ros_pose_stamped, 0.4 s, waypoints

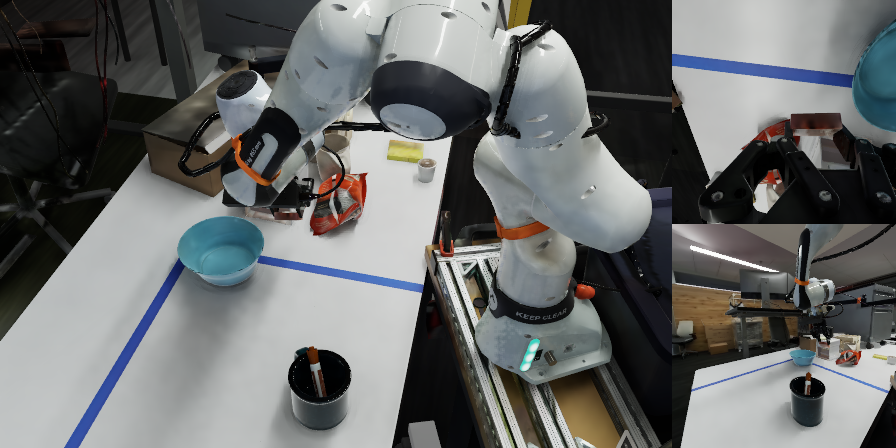R 318 364 151, 22 -20 -96, 31 94 -12, 49. Camera -671 390 987, 74 -9 -66, -12 -99 0
pose: {position: {x: 0.3176, y: 0.3642, z: 0.1509}, orientation: {x: 0.150, y: 0.977, z: -0.082, w: 0.125}}
gripper: {position: 0.0490}

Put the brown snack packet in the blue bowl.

pose: {position: {x: 0.3354, y: 0.4491, z: 0.1039}, orientation: {x: 0.376, y: 0.879, z: -0.150, w: 0.253}}
gripper: {position: 0.0093}
